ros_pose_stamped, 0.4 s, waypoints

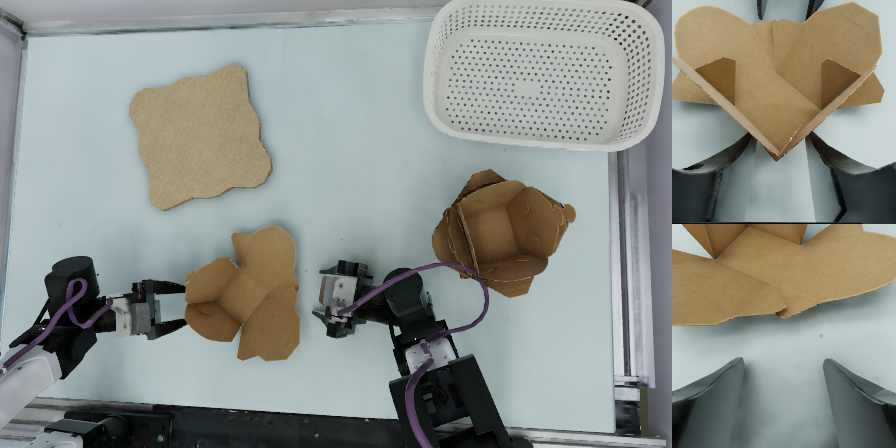R 259 -58 19, 13 96 -25, 99 -14 -2, 67. L 237 146 59, 12 -96 -27, -99 -13 1, 41. Camera 295 -193 872, 10 13 -99, 2 -99 -13
right_pose: {position: {x: 0.2590, y: -0.0583, z: 0.0186}, orientation: {x: -0.602, y: -0.513, z: -0.456, w: 0.409}}
right_gripper: {position: 0.0666}
left_pose: {position: {x: 0.2367, y: 0.1462, z: 0.0592}, orientation: {x: 0.602, y: -0.521, z: 0.452, w: 0.402}}
left_gripper: {position: 0.0411}

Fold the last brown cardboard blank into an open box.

right_pose: {position: {x: 0.2601, y: -0.0514, z: 0.0220}, orientation: {x: -0.598, y: -0.513, z: -0.464, w: 0.405}}
right_gripper: {position: 0.0668}
left_pose: {position: {x: 0.2359, y: 0.1469, z: 0.0551}, orientation: {x: 0.632, y: -0.538, z: 0.412, w: 0.378}}
left_gripper: {position: 0.0400}
